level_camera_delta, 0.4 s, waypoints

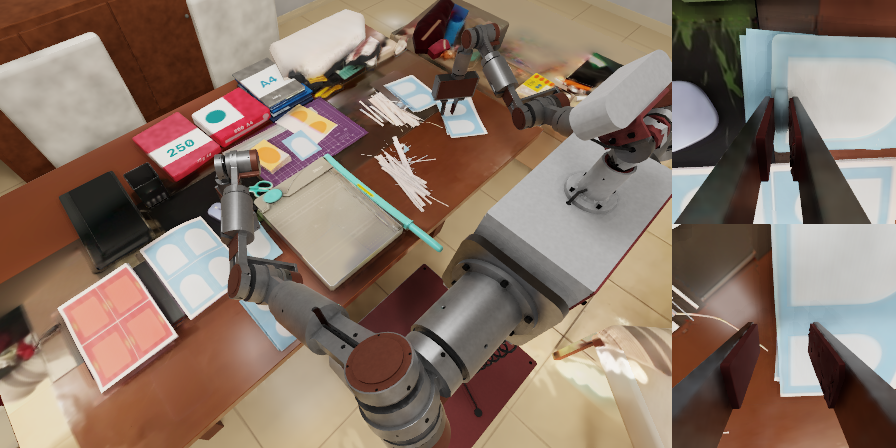R 449 989 1169, 2 100 -1, 99 -2 14, 33. L -281 996 620, 1 100 1, 64 0 -77, 8. Camera 1043, 0 84 54, 100 -1 0

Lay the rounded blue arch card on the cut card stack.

R500500500500500500501 L478519505499488501492
